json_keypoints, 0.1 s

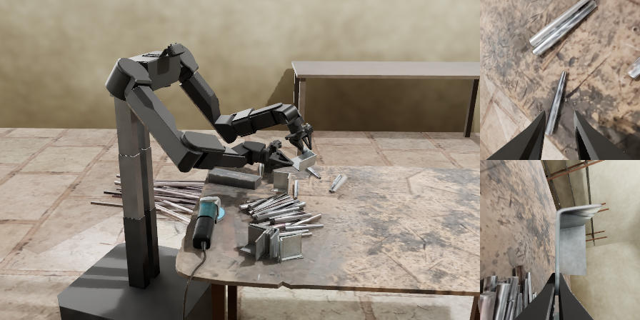R 575 -69 167, 99 -9 -13, 10 -29 95, 3. L 573 227 125, 48 6 -87, -57 -74 -36, 31. Camera 969 -1739 804, -31 89 -34, 94 33 0
{"right": {"points": [456.4, -59.1, 181.8, 573.9, -65.9, 155.4, 576.1, -72.7, 177.6]}, "left": {"points": [515.1, 220.5, 230.0, 558.7, 208.7, 115.9, 587.6, 246.3, 134.5]}}

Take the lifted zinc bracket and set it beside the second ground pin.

{"right": {"points": [467.4, -19.4, 164.9, 586.4, -19.5, 146.4, 587.7, -22.5, 166.2]}, "left": {"points": [521.8, 204.6, 268.8, 570.9, 169.6, 161.8, 597.8, 213.1, 172.7]}}
